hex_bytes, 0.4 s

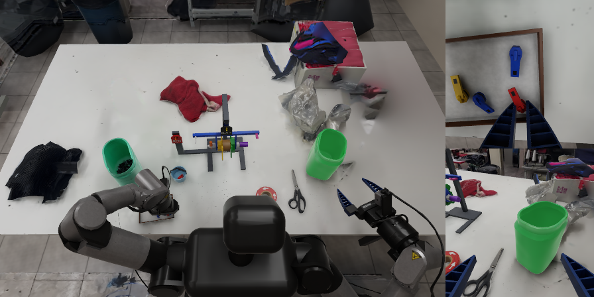R 457 912 374, -36 28 89, 93 -2 38, 102. L -248 1138 346, 1 100 -4, 99 0 11, 11. Camera 1157, -1 86 51, 100 1 0

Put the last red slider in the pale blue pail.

8008008008008008000007E07FC5FC8087FD805FFF
